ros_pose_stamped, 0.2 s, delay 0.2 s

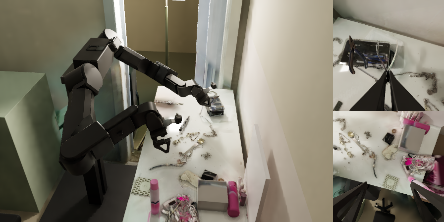R 358 -338 237, 32 9 -94, 25 -97 0, 99. L 562 191 91, 57 21 -79, 32 -95 -2, 8. Camera 455 -1309 1062, -8 82 -56, 100 9 0
right_pose: {position: {x: 0.3576, y: -0.3380, z: 0.2373}, orientation: {x: -0.978, y: -0.123, z: -0.168, w: 0.023}}
right_gripper: {position: 0.0992}
left_pose: {position: {x: 0.5618, y: 0.1908, z: 0.0912}, orientation: {x: -0.936, y: -0.148, z: -0.315, w: 0.062}}
left_gripper: {position: 0.0079}

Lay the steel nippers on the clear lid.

right_pose: {position: {x: 0.3577, y: -0.3380, z: 0.2374}, orientation: {x: -0.978, y: -0.123, z: -0.169, w: 0.023}}
left_pose: {position: {x: 0.5707, y: 0.2163, z: 0.0980}, orientation: {x: -0.924, y: -0.179, z: -0.330, w: 0.067}}
left_gripper: {position: 0.0000}
